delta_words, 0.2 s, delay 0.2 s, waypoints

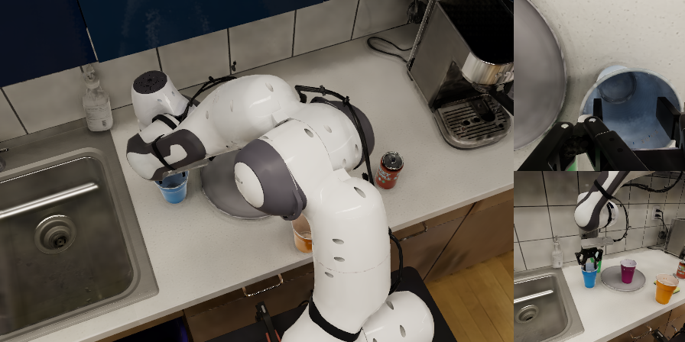R -208 1185 736, 0 100 -1, -93 0 -36, 53. Camera 1427, 0 85 53, 100 0 0

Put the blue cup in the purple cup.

R left 6 down 16 away 6 cw 1 open 1
